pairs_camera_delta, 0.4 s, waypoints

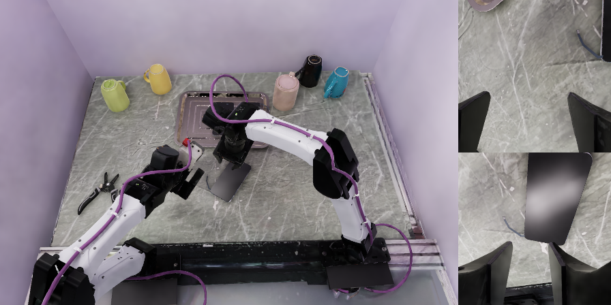R -4 29 978, -4 29 96, 89 44 -10, 41. L -156 68 952, 21 -24 95, 82 57 -4, 85. Camera 965, -2 -51 -86

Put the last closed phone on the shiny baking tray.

R: position x=+52 y=-8 z=-14 rotation rx=+5.9 ry=-5.5 rz=-11.1 grip=+20 | L: position x=+69 y=-27 z=+8 rotation rx=+0.0 ry=+7.7 rz=-7.0 grip=+1
